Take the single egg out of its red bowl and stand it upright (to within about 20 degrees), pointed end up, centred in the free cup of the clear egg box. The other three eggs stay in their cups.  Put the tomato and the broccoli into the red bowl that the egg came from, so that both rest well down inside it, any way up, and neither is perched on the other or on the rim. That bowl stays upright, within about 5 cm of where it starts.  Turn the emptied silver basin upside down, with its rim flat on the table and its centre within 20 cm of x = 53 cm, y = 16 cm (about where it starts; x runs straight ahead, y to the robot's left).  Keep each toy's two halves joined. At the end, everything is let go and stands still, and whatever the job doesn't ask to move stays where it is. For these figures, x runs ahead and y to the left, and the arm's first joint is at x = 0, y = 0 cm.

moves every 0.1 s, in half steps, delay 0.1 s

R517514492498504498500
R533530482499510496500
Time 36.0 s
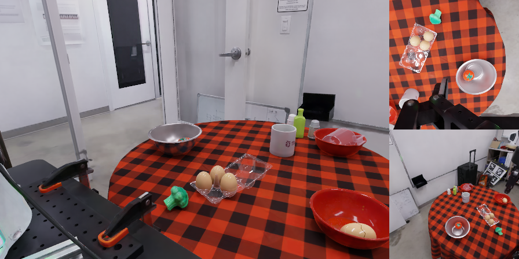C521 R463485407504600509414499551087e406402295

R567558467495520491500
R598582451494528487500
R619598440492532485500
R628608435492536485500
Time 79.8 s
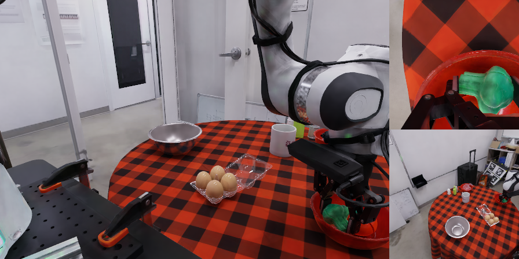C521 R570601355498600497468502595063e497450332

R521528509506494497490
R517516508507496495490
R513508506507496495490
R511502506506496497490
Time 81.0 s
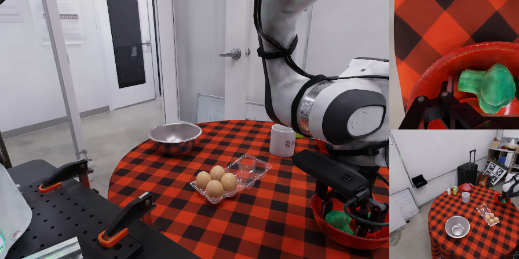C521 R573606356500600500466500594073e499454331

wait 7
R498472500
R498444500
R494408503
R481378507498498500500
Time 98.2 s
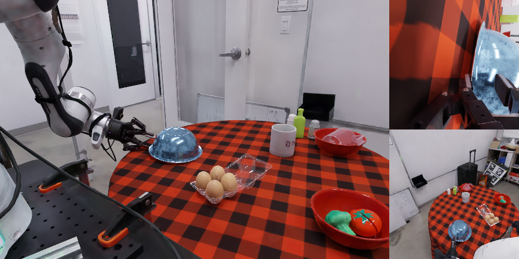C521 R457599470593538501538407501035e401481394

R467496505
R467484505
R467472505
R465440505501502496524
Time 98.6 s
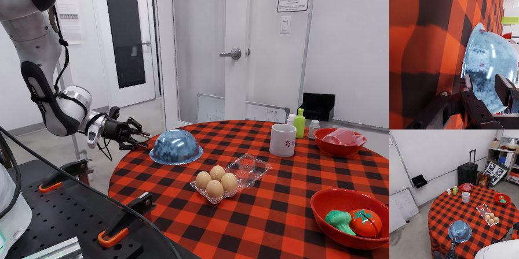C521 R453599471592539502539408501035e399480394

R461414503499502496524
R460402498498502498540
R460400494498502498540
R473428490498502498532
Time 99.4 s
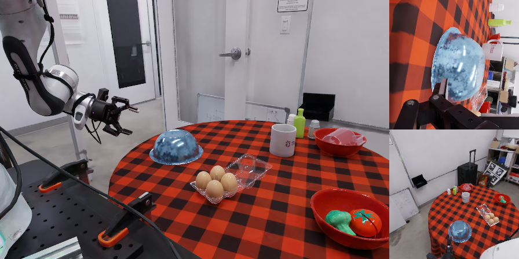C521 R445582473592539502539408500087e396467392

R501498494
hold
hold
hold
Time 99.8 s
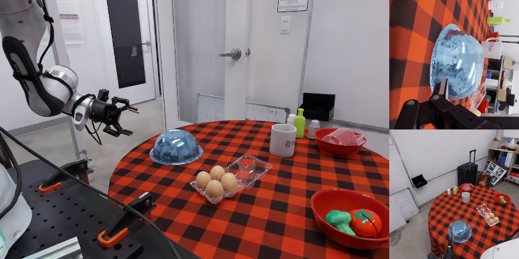C521 R445581472593538501538407501087e396466392

hold
R500502502
R499504504
R501504504
R501504504
R501504504
R499502504
R499502506
R499500504
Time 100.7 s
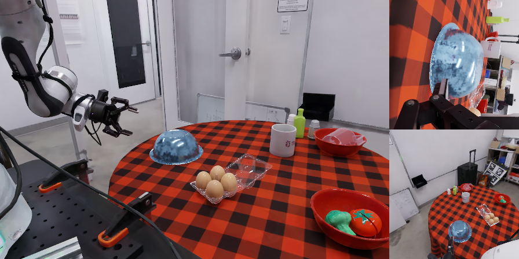C521 R445581471593537501537407501087e395467392

hold
hold
hold
hold
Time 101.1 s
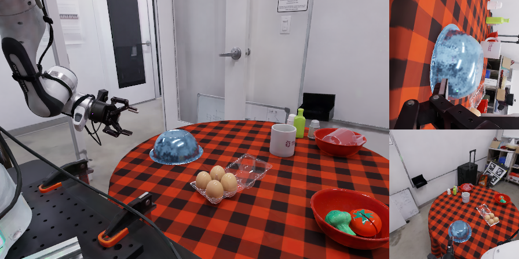C521 R445581472593537501537407501087e395467392

hold
hold
hold
hold
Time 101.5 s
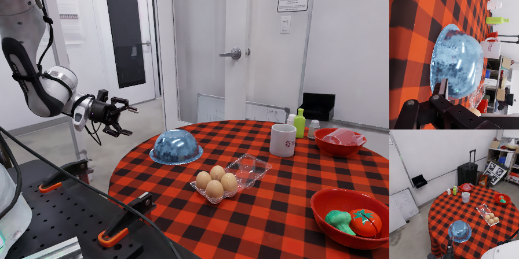C521 R445581472593537501537407501087e395467392

hold
hold
hold
hold
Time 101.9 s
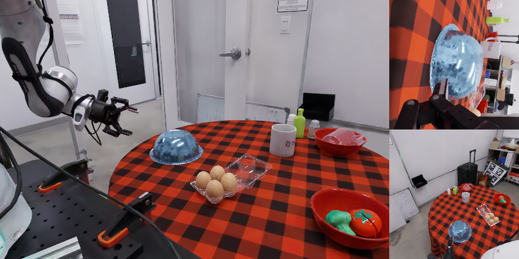C521 R445581472593537501537407501087e395467392

hold
hold
hold
hold
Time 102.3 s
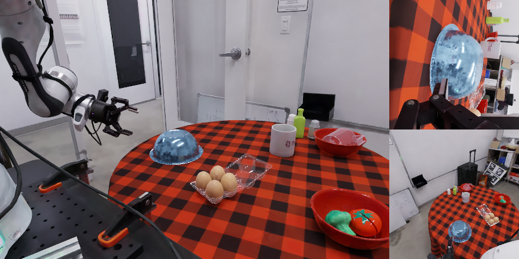C521 R445581472593537501537407501087e395467392

done
